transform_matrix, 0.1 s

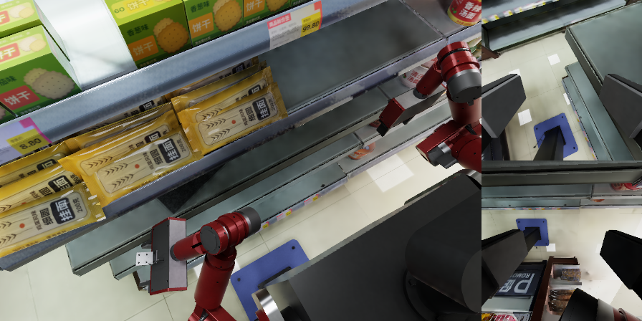R 290 -433 427, -2 1 -100, -1 -100 -1, 78. L 268 361 428, 22 61 -76, 92 -38 -4, 78. Camera 103 194 1173, 37 -20 -91, -48 -88 0
right matrix: 1.000 -0.013 -0.021 0.290 -0.012 -1.000 0.008 -0.433 -0.021 -0.008 -1.000 0.427; gripper: 0.078
left matrix: 0.314 0.923 0.223 0.268 0.693 -0.383 0.610 0.361 0.648 -0.037 -0.760 0.428; gripper: 0.078

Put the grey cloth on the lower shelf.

left matrix: 0.475 0.848 0.237 0.259 0.629 -0.515 0.583 0.348 0.616 -0.128 -0.777 0.413
